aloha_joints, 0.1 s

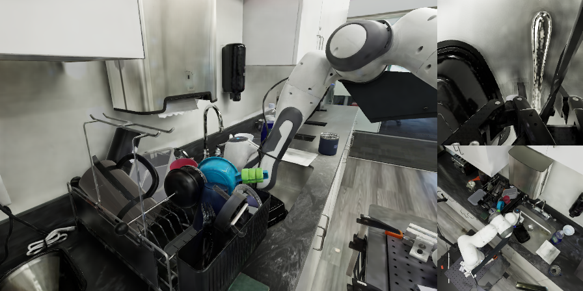R joints -21 58 17 -105 -33 160 57, 605 5 -125, 4 6 -100, 63 78 7, 35. Camera 256 568 437, 54 -77 -34, -82 -57 -1
[-0.361, 1.005, 0.299, -1.839, -0.571, 2.795, 0.990, 0.40]

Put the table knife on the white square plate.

[-0.349, 1.010, 0.289, -1.827, -0.583, 2.784, 1.003, 0.40]
